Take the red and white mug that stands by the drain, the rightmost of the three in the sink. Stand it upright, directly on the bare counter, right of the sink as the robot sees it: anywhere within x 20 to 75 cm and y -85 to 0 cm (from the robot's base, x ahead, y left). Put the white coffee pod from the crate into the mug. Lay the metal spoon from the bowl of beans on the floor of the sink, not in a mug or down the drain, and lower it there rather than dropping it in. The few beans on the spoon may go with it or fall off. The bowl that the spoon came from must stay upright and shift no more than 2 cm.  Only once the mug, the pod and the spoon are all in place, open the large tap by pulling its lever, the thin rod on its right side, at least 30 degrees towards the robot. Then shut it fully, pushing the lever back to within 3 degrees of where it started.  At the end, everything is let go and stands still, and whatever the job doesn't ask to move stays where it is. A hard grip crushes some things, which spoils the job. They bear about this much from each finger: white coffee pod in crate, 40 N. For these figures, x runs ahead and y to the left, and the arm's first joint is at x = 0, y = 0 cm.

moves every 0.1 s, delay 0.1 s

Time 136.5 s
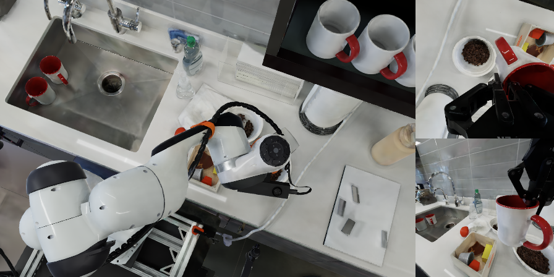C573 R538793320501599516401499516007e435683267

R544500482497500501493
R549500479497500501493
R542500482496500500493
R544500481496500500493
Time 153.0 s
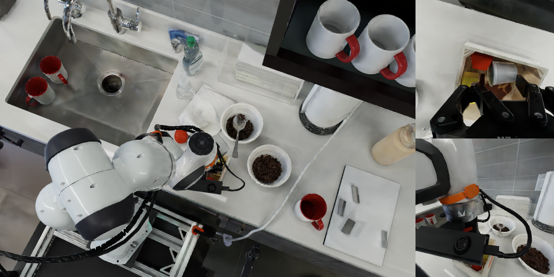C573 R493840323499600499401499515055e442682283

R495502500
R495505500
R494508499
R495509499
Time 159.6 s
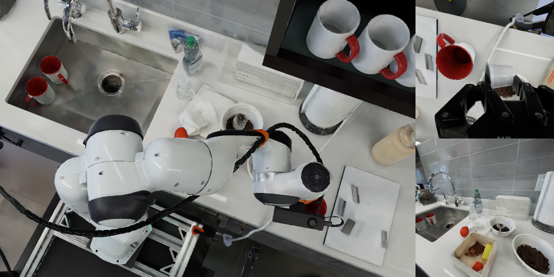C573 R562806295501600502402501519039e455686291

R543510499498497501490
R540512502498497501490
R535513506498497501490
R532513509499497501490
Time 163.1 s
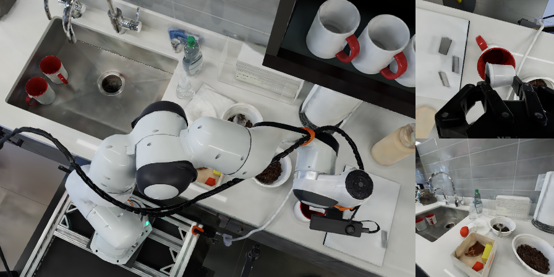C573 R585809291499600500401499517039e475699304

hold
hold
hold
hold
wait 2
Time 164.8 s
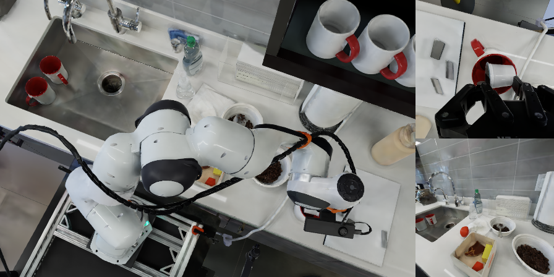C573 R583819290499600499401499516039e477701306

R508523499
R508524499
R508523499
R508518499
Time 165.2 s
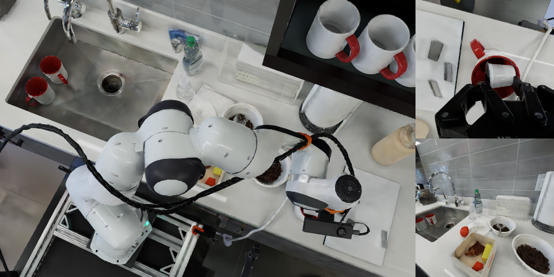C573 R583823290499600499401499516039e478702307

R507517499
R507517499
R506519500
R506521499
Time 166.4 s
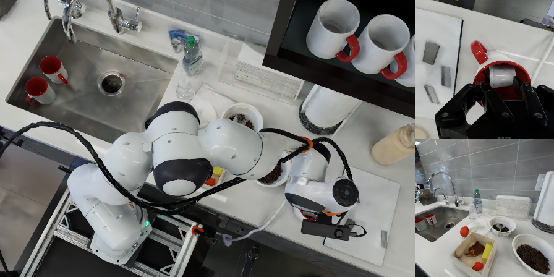C573 R584830289499600500401499517039e482706307

R503499500
R502498500
hold
hold
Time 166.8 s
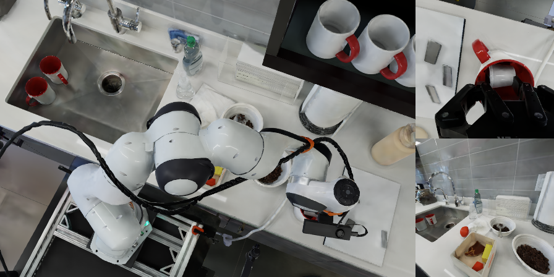C573 R585830290500600500401500517039e483706307

hold
R498499500
R498500500
R498500500
R498500500
R498500500
R498500500
R498500500500500500514
R498500499500500500507
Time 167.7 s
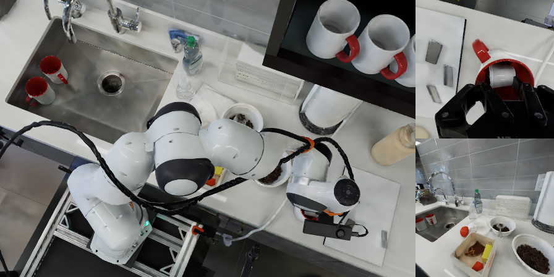C573 R585830289500600500401500517039e483706307

R498500499500500500507
R498500499
R498499499
R498499499
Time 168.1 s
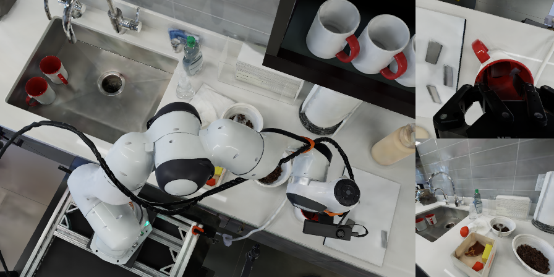C573 R585830289500600500401500517045e483706307

R498499499
R498499499
hold
hold
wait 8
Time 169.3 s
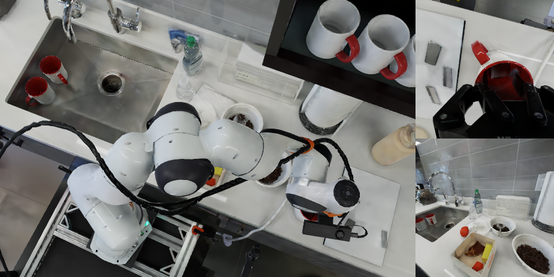C573 R585830289500600500401500517045e483706307

hold
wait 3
R500500501500500500495
R500500500500500500495
R501496500
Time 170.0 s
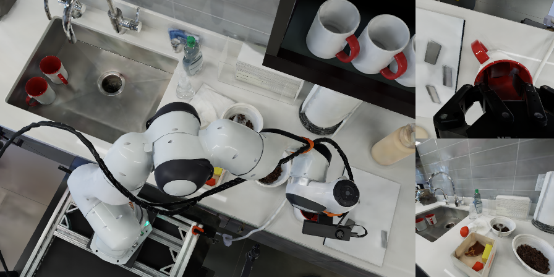C573 R584830289500600500401500517042e482706307

R501492500
R501483500
R501476499
R499471499
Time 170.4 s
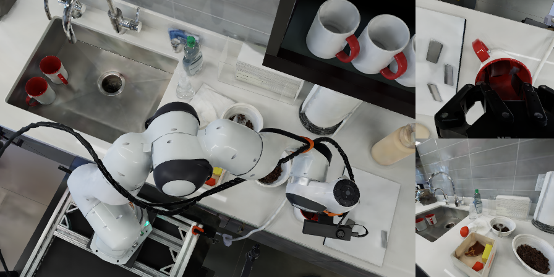C573 R585828289501600501401501516040e481705307

R497468499
R495459500
R494451502499502502500
R484458512497502502500
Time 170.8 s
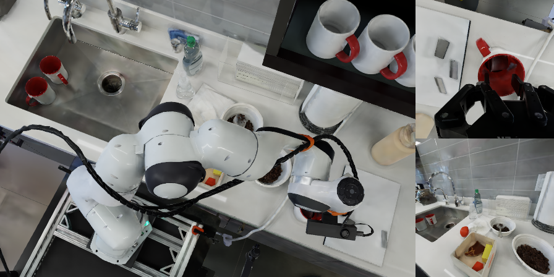C573 R585819289502600501401502515040e478701305

R475468522496502503500
R467481529496502503500
R462491533495503503500
R460495532495503502500
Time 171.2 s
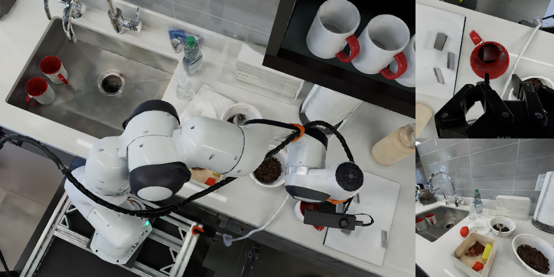C573 R580810296500600498401501514040e470696303

R461496531495503501500
R473496520496503500500
R474495519496503499500
R474495520496503499500
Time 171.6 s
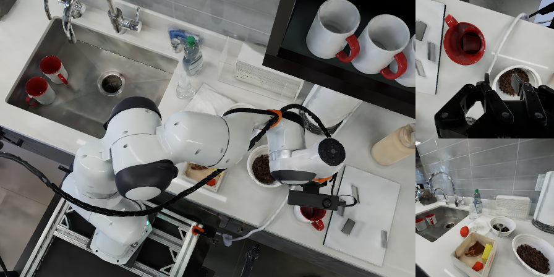C573 R568810306497600494401498514040e463691303

R471494524495503499500
R478494520496503498500
R478493521496503498500
R477493521496503498500
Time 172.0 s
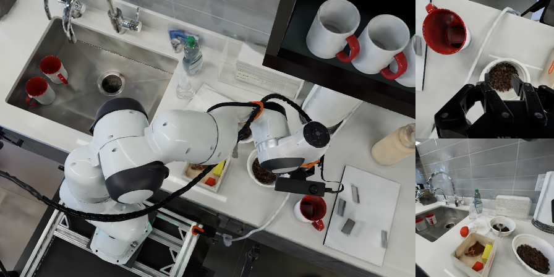C573 R559810314496599490401498513040e458689301

R473493525496503498500
R480493519497503498500
R479493521496504498500
R478493522496504498500
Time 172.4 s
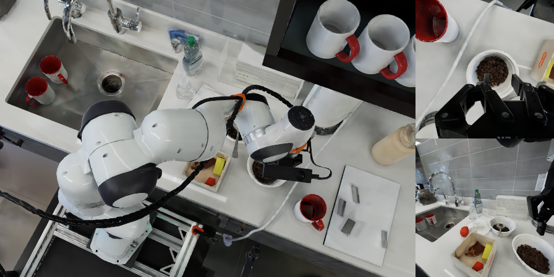C573 R551810321496599487401498513040e453687299

R474493526495504499500
R480493520496503499500
R478492521496503499500
R477491521495504499500
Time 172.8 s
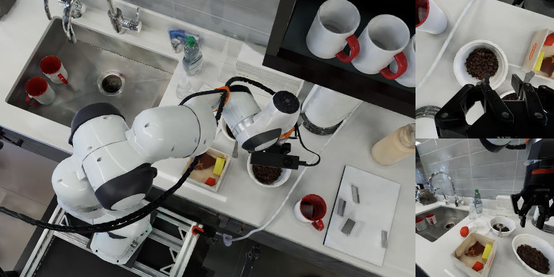C573 R543811329497599484401499513040e451686297

R472491525494504500500
R479491519495504500500
R479492519495504499500
R478494519494504499500
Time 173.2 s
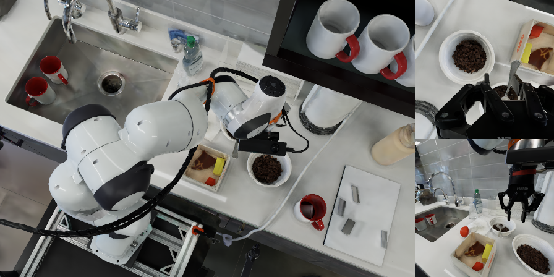C573 R534810337496598481401498513040e448685297

R476495520494504499500
R481495517494504499500
R488502509495504499500
R494507502496504498500
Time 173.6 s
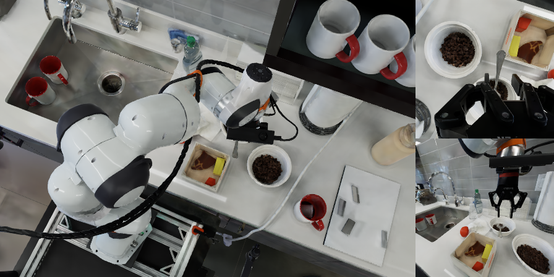C573 R526811345495598478401498513040e447685297

R498511497496504498500
R502512497496504498500
R505512499497504497500
R507511500497504497500
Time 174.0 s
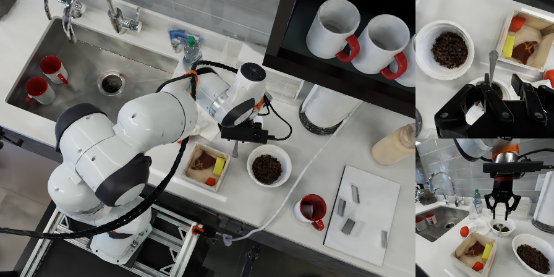C573 R522814344494597477401497513040e447685298

R508510501497504497500
R508510501497504497500
R508510502498504497500
R508509503498504497500
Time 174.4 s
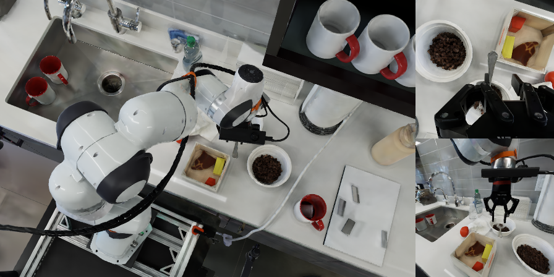C573 R521817344494597476401497513040e447685299

R508507503498504497500
R509504503498504497500
R510502503498504497500
R511501502498504497500
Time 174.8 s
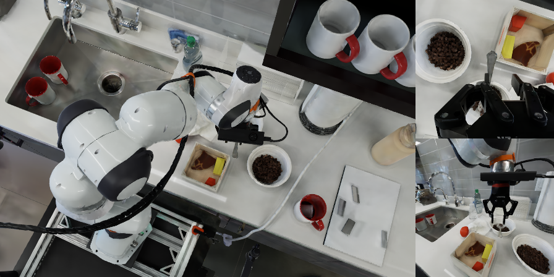C573 R520819344495597475401498513040e447685300

R511501502499504497500
R511501502499504497500
R510500501498503498500
R509500500498502499500
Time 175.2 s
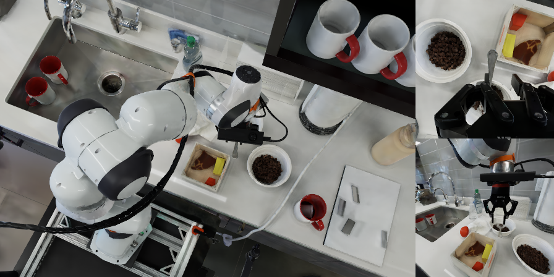C573 R521819345495597476401499515040e447686301

R508499500
R505499499
R502499498
R500498498
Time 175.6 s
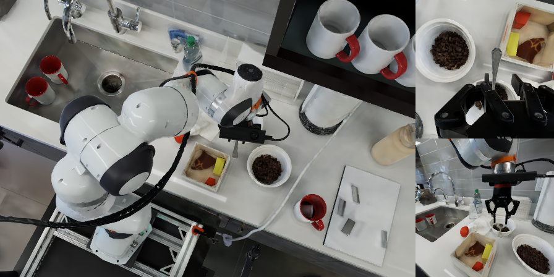C573 R523820345496597475401501516040e448686303

R498498498
R497498499
R497498499
R497499500
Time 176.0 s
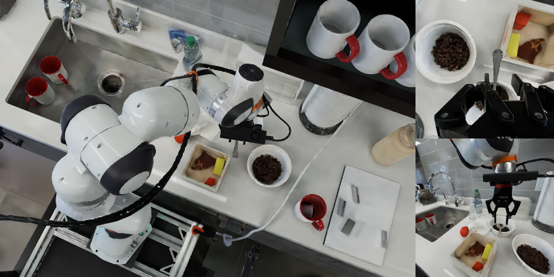C573 R524819345496596474401500516040e448686303

R498499500
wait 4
R500510497
R500519495501499500500
R500527494
R501526496
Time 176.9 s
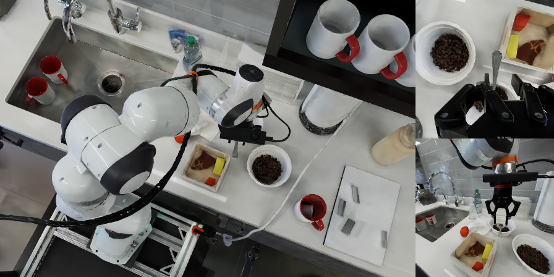C573 R523820344495596473401500516040e448687304

R501526497
R502525498
R502523499
R502519499
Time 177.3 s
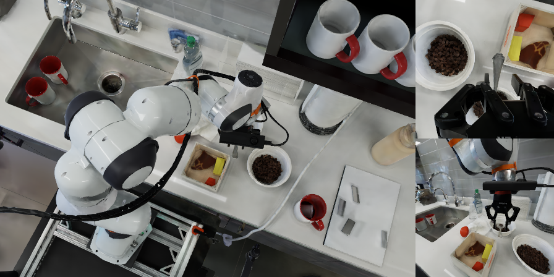C573 R523826342495596473401500516040e449688306

R502517499
R501517500
R501517500
R501518499
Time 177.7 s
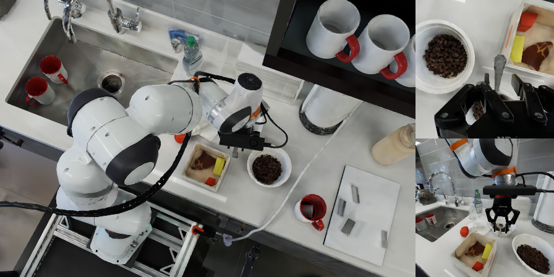C573 R523829341495596473401500516040e450688308

R501518499
R502516499
R502513500
R502510501
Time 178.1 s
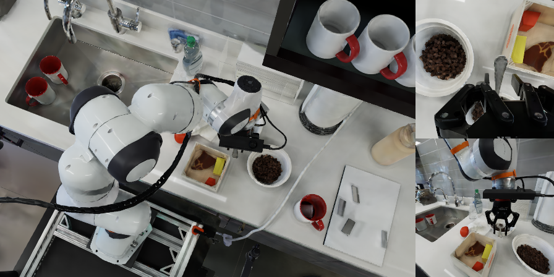C573 R523831341495596473401500516040e451689310

R502508501
R502508501
R501507500
R501505500
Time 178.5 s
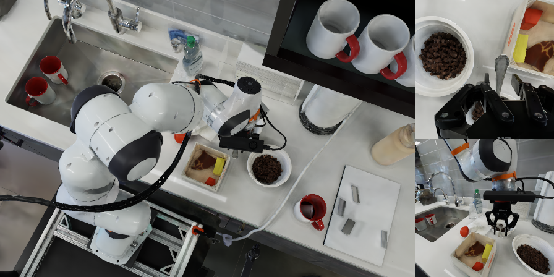C573 R523832341496596474401500516040e451690310

R500503500
hold
hold
hold
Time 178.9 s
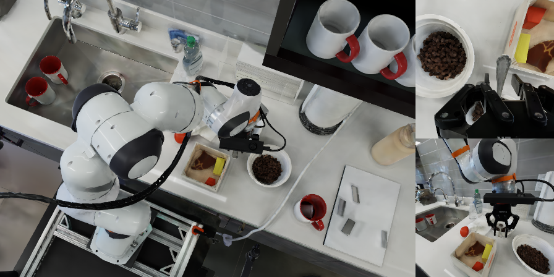C573 R523834341496597474401500515041e452690311

hold
R500499500500499500460
R500499500500499500460
R500499500500499500462
R500499500500500500472
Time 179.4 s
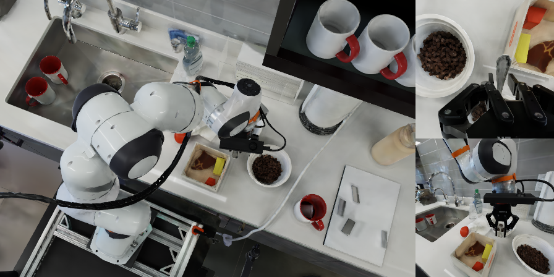C573 R523834341496597474401500515023e452690311

R500499500500500500481
R500499500500500500484
R500499500500500500484
R500499500500500500484
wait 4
R500493500
R500487500
R500472500
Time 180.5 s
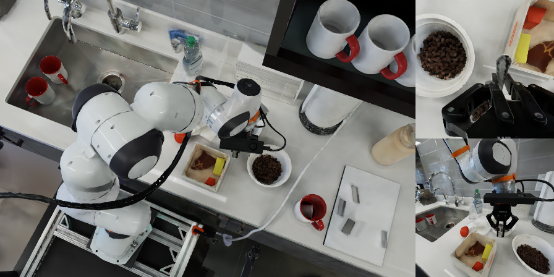C573 R523834341496597475401500515016e451690311

R499458499
R499445498
R498439498
R497453497
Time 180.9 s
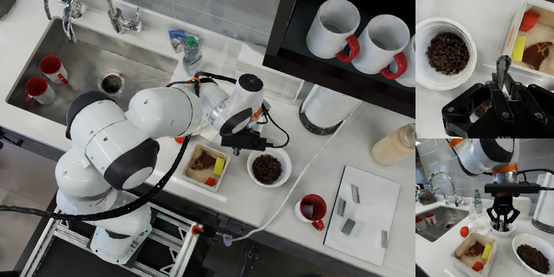C573 R524824342496597476401499513016e449687305

R497470497
R497486496498502499490
R498495495496502499490
R498498495496502499490
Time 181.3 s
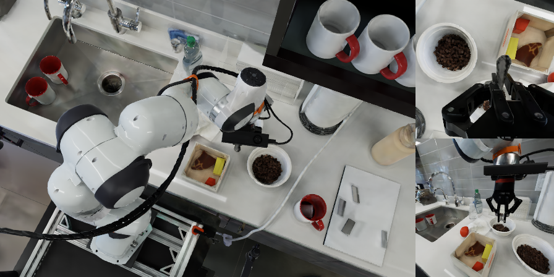C573 R524815342495597478401498513016e447685297

R498498495496502499490
R499498497497501499490
R500498498
R500498499
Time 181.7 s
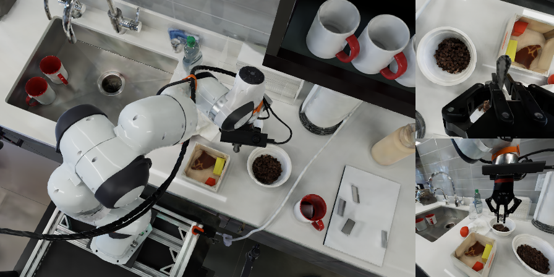C573 R523815341496597475401500514016e447685297

hold
hold
hold
hold
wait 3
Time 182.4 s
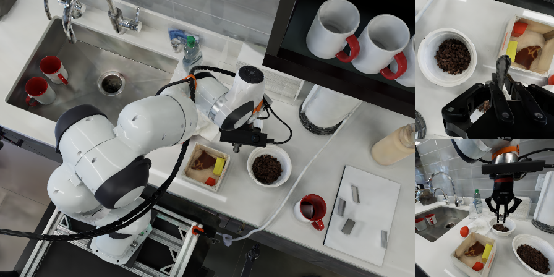C573 R523815341496597474401500515016e446684297

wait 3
R481488505503500499490
R461476509505501499490
R442465514508501499490
R429459516511501499490
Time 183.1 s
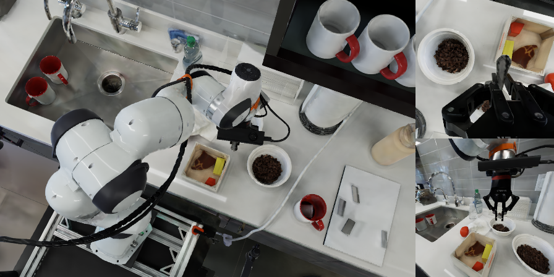C573 R519811343497597475401501515016e445684292

R431463514511501499490
R437469510511501499490
R443475508510501499490
R459485505507501499490
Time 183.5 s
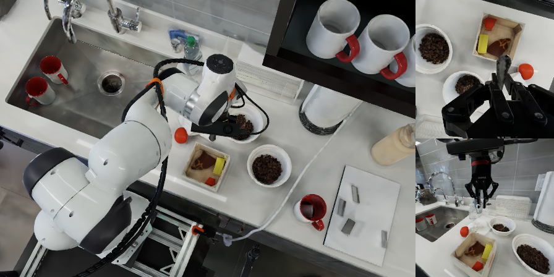C573 R502800348497599483401500516016e438682274

R460488507506501499490
R459490509506501499490
R454489512506501499490
R461491510505501499490
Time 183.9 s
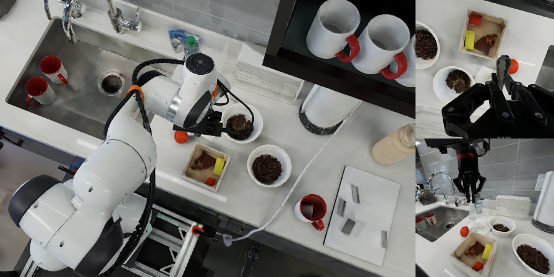C573 R491796351499599489401501516016e434684263

R459492512505501500490
R456493514505502501490
R451494517505502501490
R459496514505502502490
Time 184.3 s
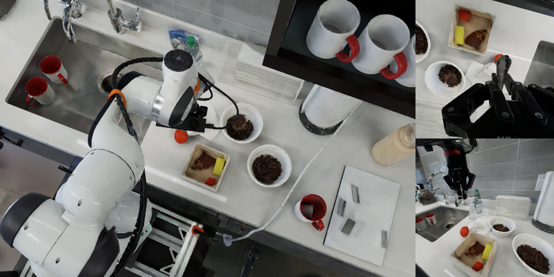C573 R480792354501600493401502516016e431686257

R458498514504502502490
R456499515505502502490
R451500519505502502490
R459501516504502501490
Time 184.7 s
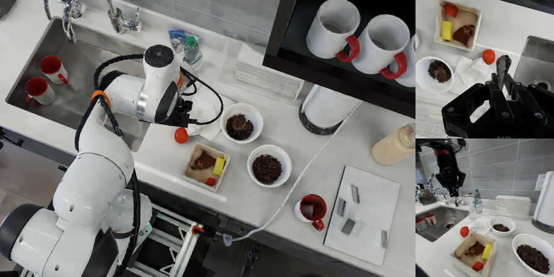C573 R469791358501600495401502516016e431687254

R459503518505502501490
R459505521505502501490
R454507524506502502490
R462507520505502502490
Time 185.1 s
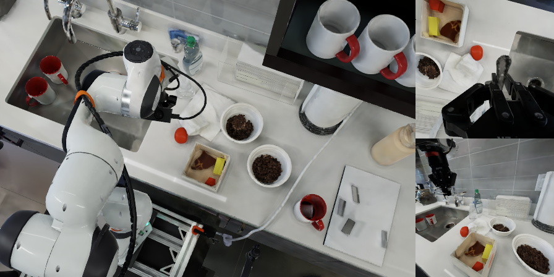C573 R458790363502600498401502517016e430687253

R461508521505502502490
R460509522505502502490
R455510525505502501490
R463510521503502501490
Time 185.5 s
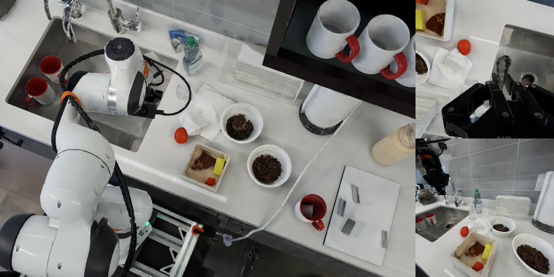C573 R447790368502600502401502517016e431687254

R462513522503502501490
R462516524504503502490
R457519528504503502490
R464518523503502502490
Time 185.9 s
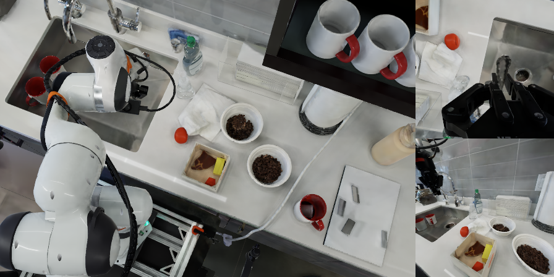C573 R437791373503600505402502518016e430686257

R465524523503502502490
R466528524503502502490
R463533526504502502490
R470530521502502502490
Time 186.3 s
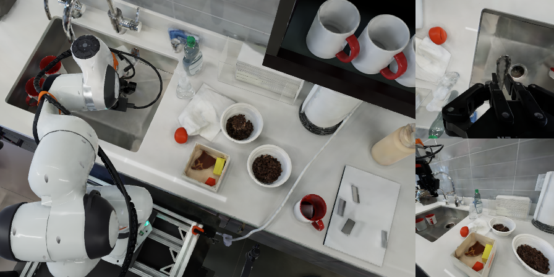C573 R428796379504600509402502518016e430684263

R473536519501502502490
R476541518501503503490
R476547520501503503490
R480541516501502503490
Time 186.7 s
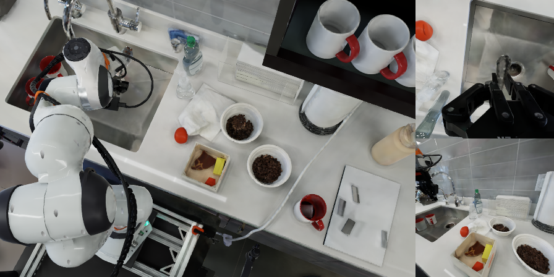C573 R421803383505599511402502519016e429682272

R484546514500502502490
R488549513
R490554513
R493545511
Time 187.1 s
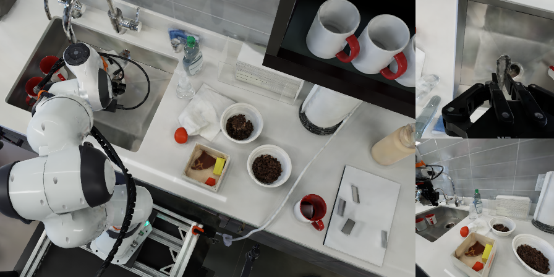C573 R417814386504599512402501520016e427682284

R496548511501502501490
R499550511
R500554512
R500547509
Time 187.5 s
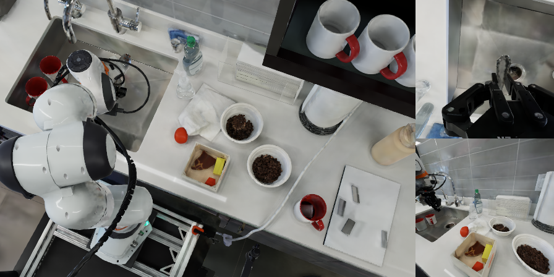C573 R415826388504599513402501520016e427683297

R499549510
R499550511501502502490
R500555512
R500548509
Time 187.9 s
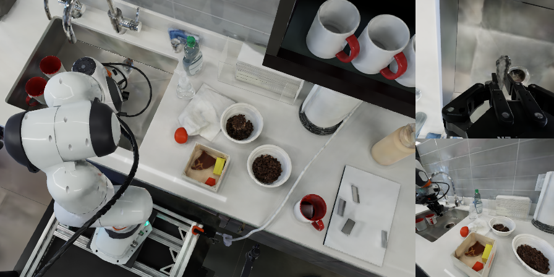C573 R416837390505599514402502521016e427686310

R498551509
R496552510500502501490
R496557510
R496549508
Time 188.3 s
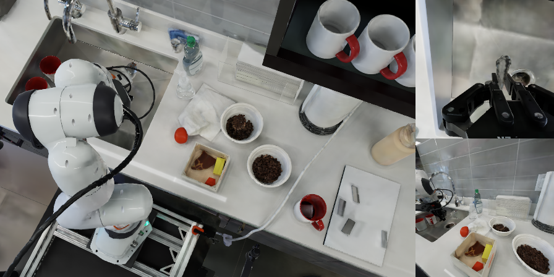C573 R416849392504599514402501522016e426692323

R497551507501501501490
R499553508
R501557508
R501550506
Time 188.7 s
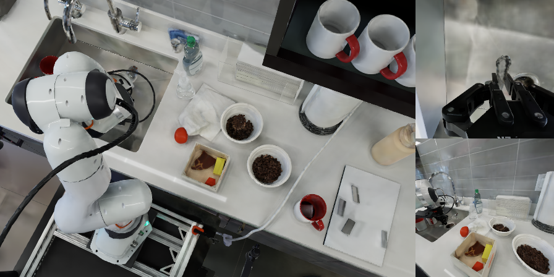C573 R415860394504599515402501522016e420701334

R501552506
R501553507501502500490
R502553506
R502550505
